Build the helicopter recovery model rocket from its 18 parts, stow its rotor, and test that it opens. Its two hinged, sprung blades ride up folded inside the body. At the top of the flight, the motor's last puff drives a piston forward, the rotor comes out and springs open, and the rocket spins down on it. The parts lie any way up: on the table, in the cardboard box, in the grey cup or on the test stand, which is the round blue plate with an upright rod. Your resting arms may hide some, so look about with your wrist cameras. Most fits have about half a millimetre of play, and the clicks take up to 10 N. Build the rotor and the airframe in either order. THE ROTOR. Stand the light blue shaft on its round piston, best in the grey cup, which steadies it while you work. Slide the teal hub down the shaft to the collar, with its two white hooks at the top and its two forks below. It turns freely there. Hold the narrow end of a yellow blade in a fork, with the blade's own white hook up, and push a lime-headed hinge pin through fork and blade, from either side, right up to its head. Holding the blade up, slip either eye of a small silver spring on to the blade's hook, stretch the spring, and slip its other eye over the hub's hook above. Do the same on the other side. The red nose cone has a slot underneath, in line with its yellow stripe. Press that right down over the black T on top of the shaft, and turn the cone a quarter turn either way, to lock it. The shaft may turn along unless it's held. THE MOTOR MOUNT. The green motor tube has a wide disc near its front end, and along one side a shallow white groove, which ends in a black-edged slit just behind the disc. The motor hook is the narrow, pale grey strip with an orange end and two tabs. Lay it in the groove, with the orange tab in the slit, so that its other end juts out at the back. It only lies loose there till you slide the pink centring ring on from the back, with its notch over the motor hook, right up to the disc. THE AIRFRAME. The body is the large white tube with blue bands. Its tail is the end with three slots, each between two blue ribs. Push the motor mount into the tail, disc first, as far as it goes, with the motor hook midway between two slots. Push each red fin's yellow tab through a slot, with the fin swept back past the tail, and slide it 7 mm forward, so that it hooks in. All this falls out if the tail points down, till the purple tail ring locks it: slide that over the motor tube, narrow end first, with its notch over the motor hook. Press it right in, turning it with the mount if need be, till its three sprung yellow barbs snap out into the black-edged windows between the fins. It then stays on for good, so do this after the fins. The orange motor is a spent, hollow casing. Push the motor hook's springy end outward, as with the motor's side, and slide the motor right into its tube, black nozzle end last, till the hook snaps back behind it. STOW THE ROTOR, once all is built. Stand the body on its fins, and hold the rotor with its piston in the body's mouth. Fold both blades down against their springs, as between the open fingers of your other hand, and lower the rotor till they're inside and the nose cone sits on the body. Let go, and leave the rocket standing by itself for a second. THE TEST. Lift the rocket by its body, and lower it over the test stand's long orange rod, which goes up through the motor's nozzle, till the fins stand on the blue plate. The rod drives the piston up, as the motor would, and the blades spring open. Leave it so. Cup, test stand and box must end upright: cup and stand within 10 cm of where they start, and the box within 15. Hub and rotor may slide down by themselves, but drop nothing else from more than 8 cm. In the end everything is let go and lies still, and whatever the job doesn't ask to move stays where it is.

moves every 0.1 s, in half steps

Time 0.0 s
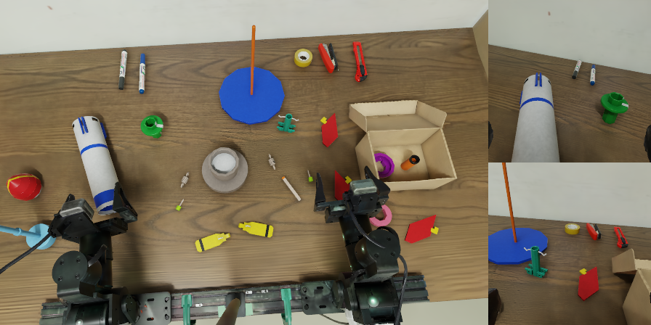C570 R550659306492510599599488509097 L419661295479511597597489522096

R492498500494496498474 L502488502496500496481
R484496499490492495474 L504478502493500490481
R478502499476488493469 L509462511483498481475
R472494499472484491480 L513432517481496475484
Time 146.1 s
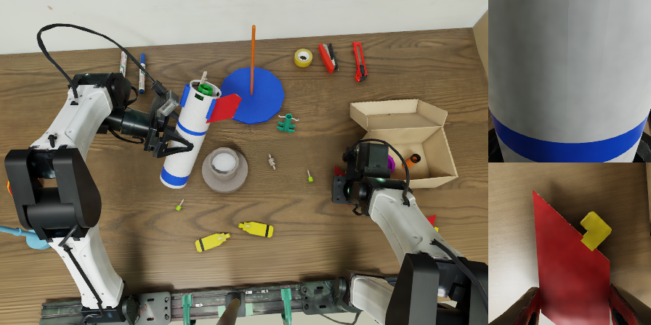C570 R562699309503594533600497497044 L467667328590542491515449415069

R451428588546458508490
R448426583546456508490
R446424577546454506490
R444422569546454504490
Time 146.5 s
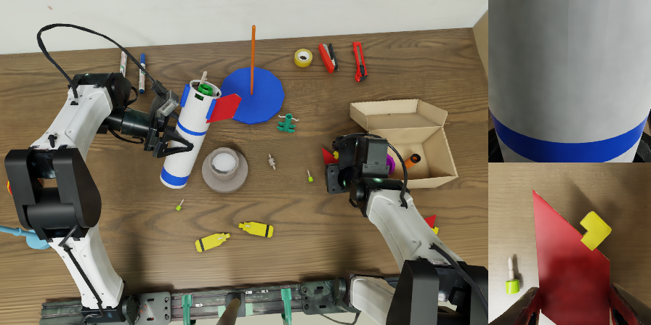C570 R555693319492586551598499517044 L467667328590542491515449415069

R445420565546454504490
R443420555544454502490
R443422549544454502490
R444420545544456502490
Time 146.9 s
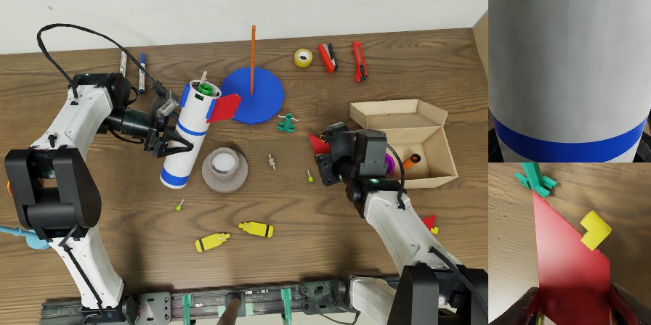C570 R547685327479574564593495537044 L467667328590542491515449415069

R444420539544456500490
R442420531544456500490
R441418525544456498490
R443420517544458498490
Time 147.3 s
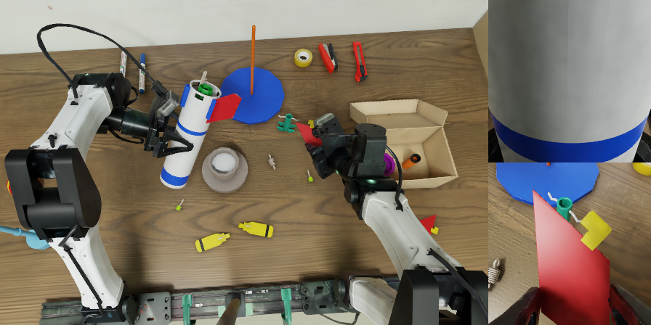C570 R540676333466560572583485553044 L467667328590542491515449415069

R443422513544458496490
R443422509544458496490
R444424505542458494490
R446426507542460494490
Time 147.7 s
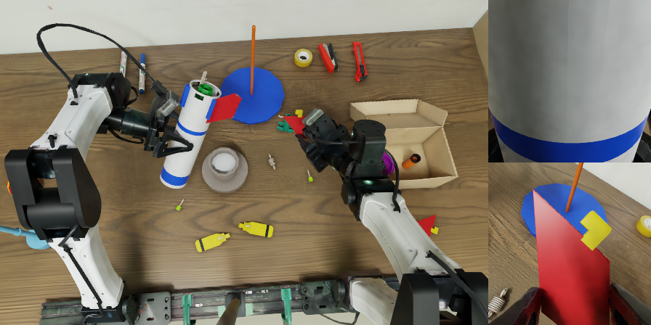C570 R532667335453546575572470563044 L467666328590542491515449415069

R445426513542460494490
R455440514534468496490
R465458514524476497490
R473462517520482497490
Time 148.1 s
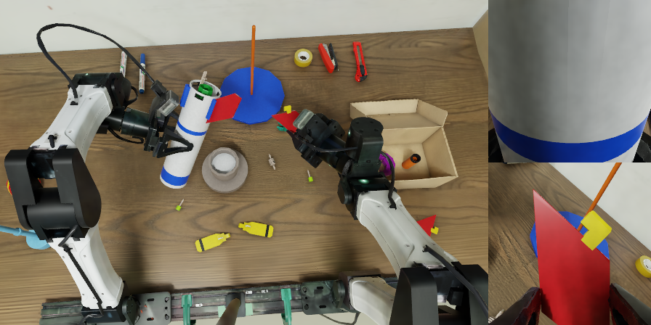C570 R526663336443537574562460568044 L467666328590542491515449415069

R475462519520484499490
R479458519520486499490
R485460515516490501490
R489460511514492501490
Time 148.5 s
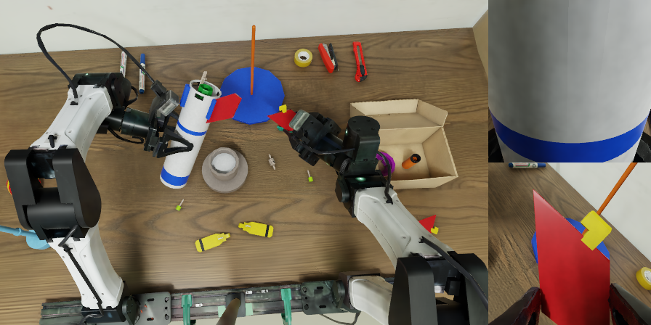C570 R524663337440535572558456569044 L467666328590542491515449415069

R491460512512494501490
R493462512510494501490
R493462512510496503490
R496470508508496502490
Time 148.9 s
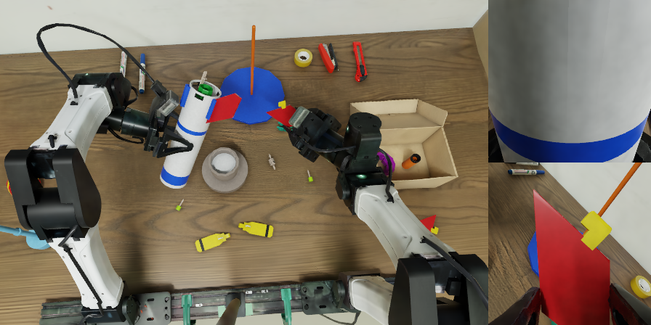C570 R523660338439532572557454568044 L467666328590542491515449415069

R498484504
R498488502
R500492502
R502496502
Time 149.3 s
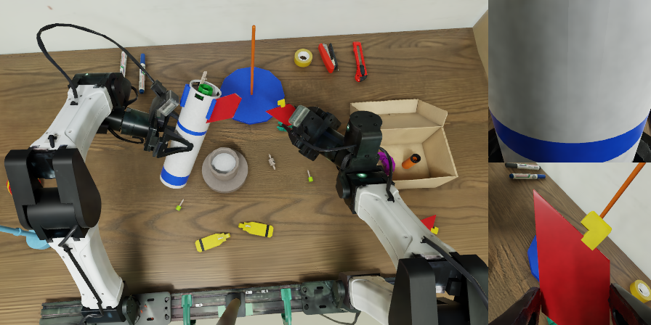C570 R523659338438531572556454568044 L467666328590542491515449415069

R502496502
R502496502
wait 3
R487482521514492497490
R470464540526482495490
R457464554532474494490
R447478551532470492490
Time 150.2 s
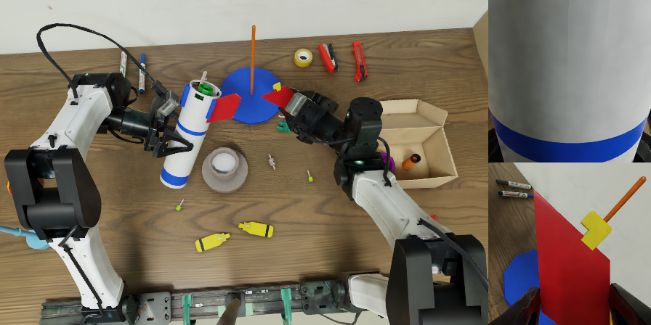C570 R519651346433519572551441563044 L467666328590542491515449415069

R445488547533470490490
R444490543535470490490
R444496541535470488490
R446500539535470488490
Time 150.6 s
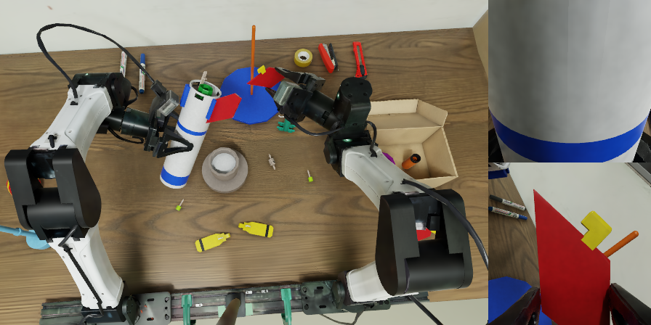C570 R511646355423507564539426555044 L467666328590542491515449415069

R446508535537470488490
R446512531537472490490
R445522527537472490490
R445526525537472488490
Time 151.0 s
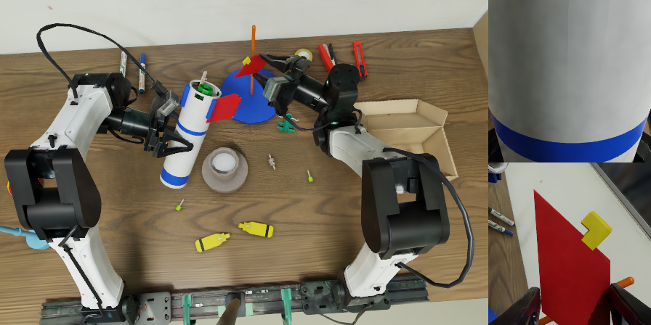C570 R504643362415496552528413540044 L467666328590542491515449415069

R447532521537474488490
R449536517537476490490
R449544513537476490490
R449550511537476490490
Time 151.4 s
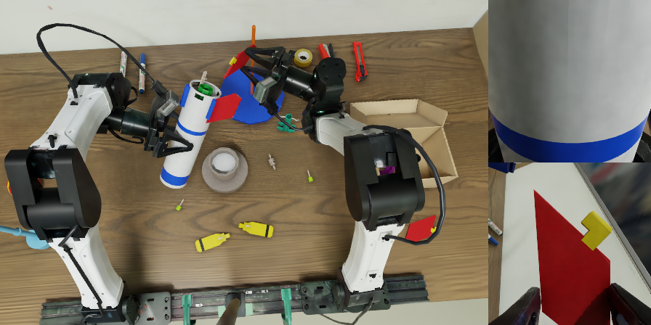C570 R496645366409488539521404520044 L467666328590542491515449415069

R452556507537478490490
R454560504537478490490
R456564500537478490490
R458566496534480492490
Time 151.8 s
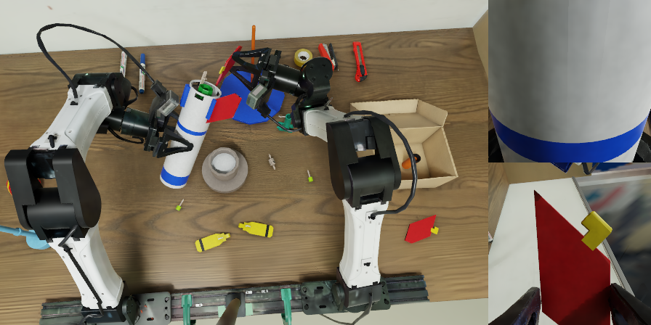C570 R490650367404484524516401497044 L467666328590542491515449415069

R468558494524486493490
R473550489516490495490
R475536485514492495490
R477532485512494497490
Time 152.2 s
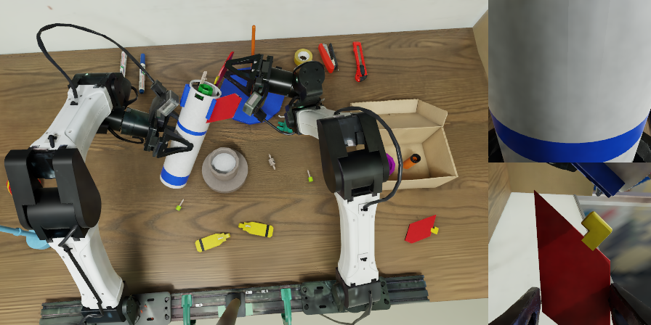C570 R486654364402484515514402485044 L467666328590542491515449415069

R481532487508496496490
R485524489
R489514489498500500490
R490514491
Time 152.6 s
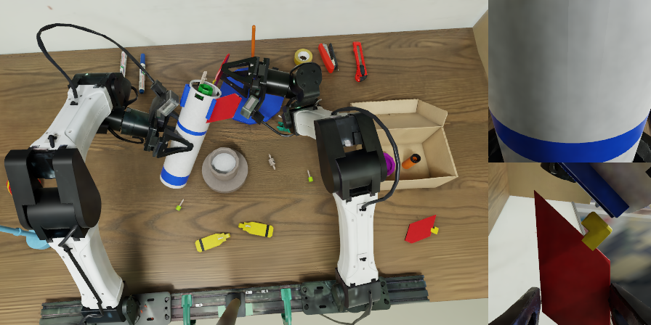C570 R484653363402484512514403480044 L467666328590542491515449415069

R492516494494502500490
R494518496492502500490
R496518498492502500490
R496518498492502500490
R496518498492502500490
R496518498492502500490
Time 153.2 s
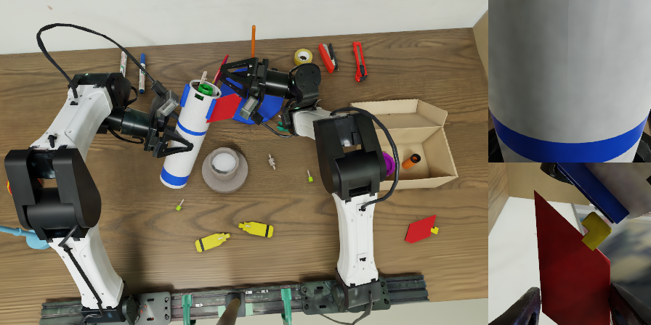C570 R484654362402484511514403480044 L467666328590542491515449415069

R498514500494504500490
R500510502496504500490
R502504504
hold
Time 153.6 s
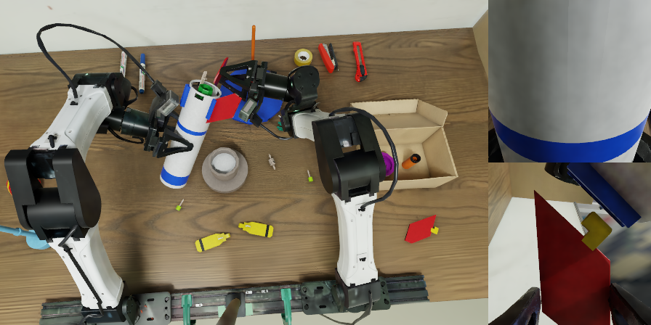C570 R483655362402484513513403482044 L467666328590542491515449415069

hold
hold
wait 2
R500514502492498502490
R498526502484498501490
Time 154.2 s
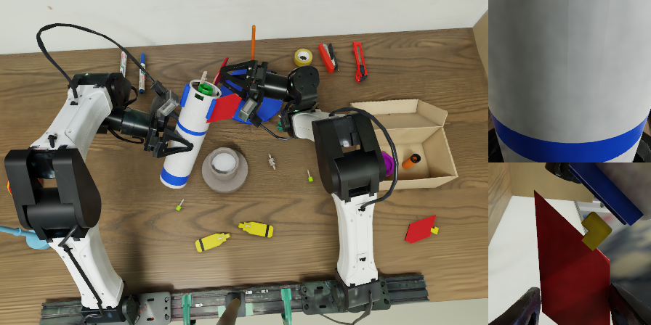C570 R484656362402484514513402482044 L467666328590542491515449415069

R498528504484498501490
R498534504478498503490
R496542504472496507490
R496520498478496507490
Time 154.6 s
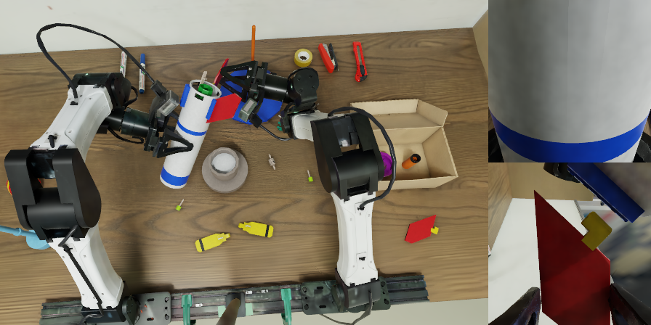C570 R483657362402483514515402489044 L467666328590542491515449415069

R496498492484496505490
R496488494490498503490
R498488494494498504490
R498484496
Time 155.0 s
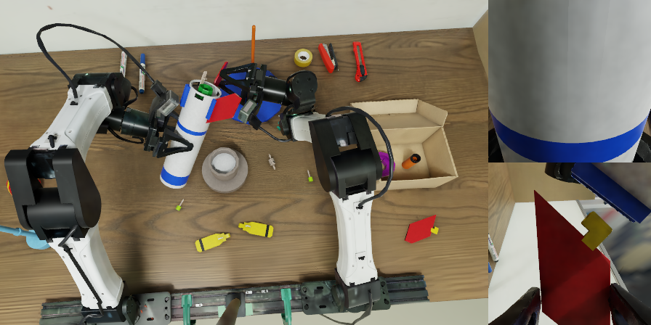C570 R483658361403483514517402494044 L467666328590542491515449415069

R500484498
R500486498
R500486498
R500488498
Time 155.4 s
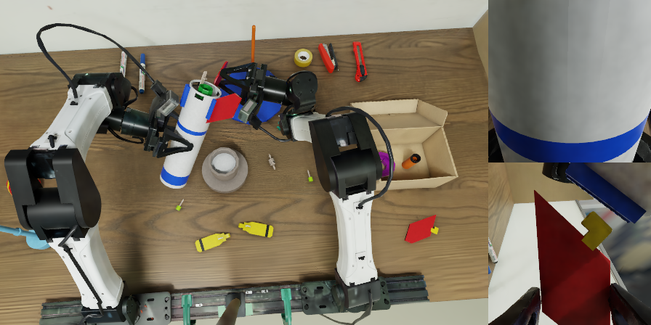C570 R483657361403482514517402495044 L467666328590542491515449415069

R498490498
R498490498
R500490500
R500492500
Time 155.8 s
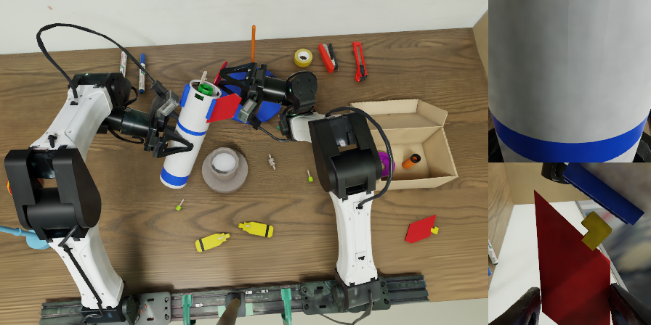C570 R483657361403482514518402496043 L467666328590542491515449415069

R500492500
R500492500
R500492500
R500492500
R500496500
hold
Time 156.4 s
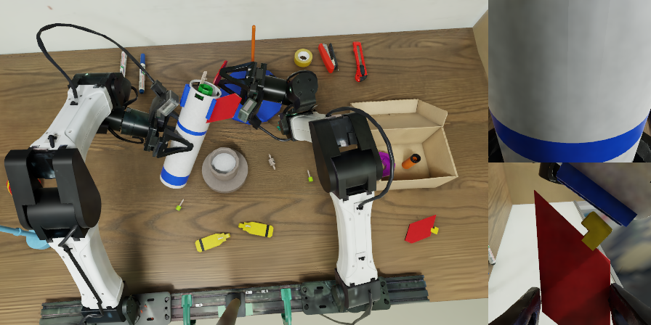C570 R483656361403482514518402495043 L467666328590542491515449415069

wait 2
R512490501504500498490
R522482501508502498490
R510480493510500499490
R499486486508496496490
R495496486506496496490
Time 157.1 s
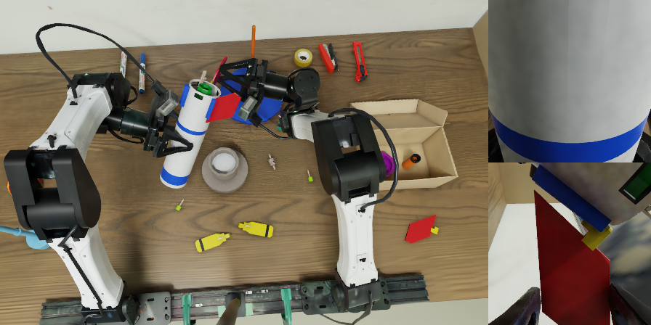C570 R483652360403481513518402491043 L467666328590542491515449415069

R496506494502498498490
R496510498498502498490
R502512498 L500504500
R508514496
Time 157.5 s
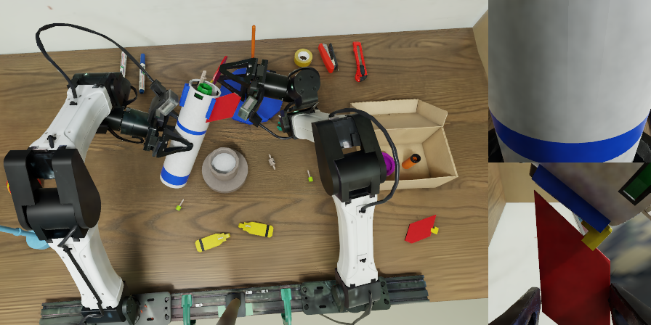C570 R483652360403481513518402490043 L467666328590542491515449415069

R508516496
R502518496494500498490
R498520496492500498490
R494520494492498500490
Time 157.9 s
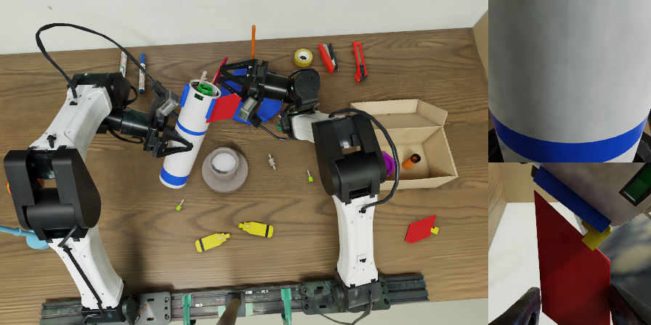C570 R483652360403481513518402491043 L467666328590543491516449415069

R494520496492498500490
R496518496492500500490
R496520496492498498490
R496520496492498498490
R496518496494498498490
R496518496494498498490
R498518496494498498490
R498516498
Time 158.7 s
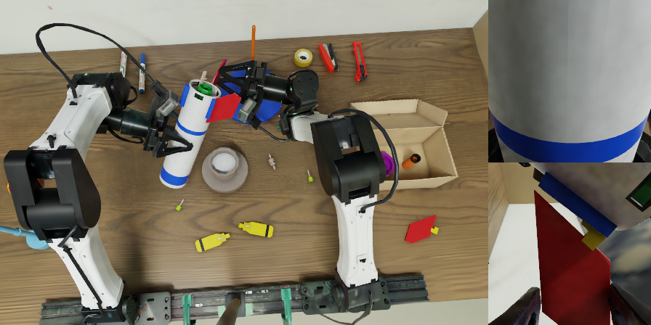C570 R483653360403481514518402492043 L467666328590542491516449415069

R500512498
R500510500
R500508500
R500506500
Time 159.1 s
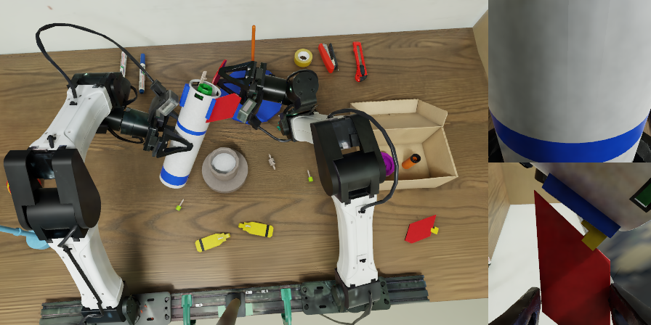C570 R483654360403482514518402493043 L467666328590542491516449415069

R500506500
R500506500
R500506500
R500506500
R500506500
R500506500
R500504500
R500504500
R500506500
R500504500
R500504500
R500504500
R500504500
hold
R500502498498502498490
R500502496
R498498492
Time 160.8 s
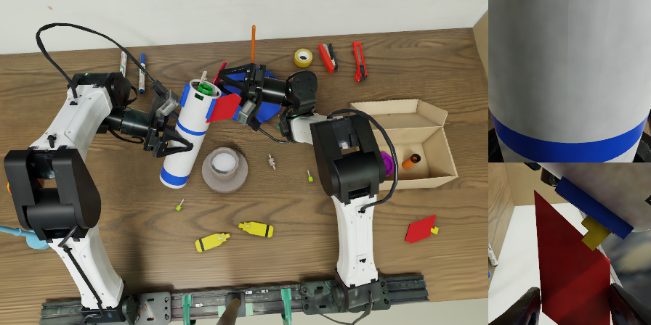C570 R482656359402483514516401496043 L467666328590542491515449415069

R499488490504504500490
R499484490506504502490
R504476494510504501490
R510468499514504499490
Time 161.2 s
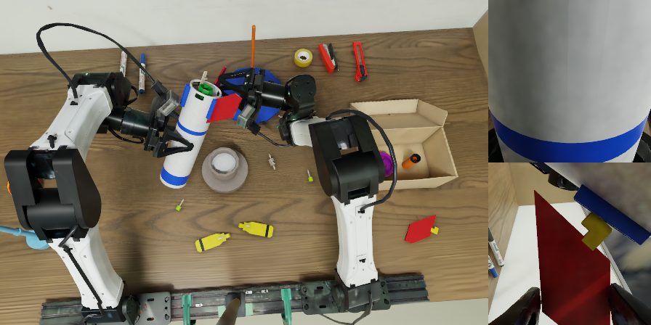C570 R482659358402485515515401497043 L467666328590542491515449415069

R510464499516504497490
R510458501520504495490
R510444501524506497490
R510436499528506497490
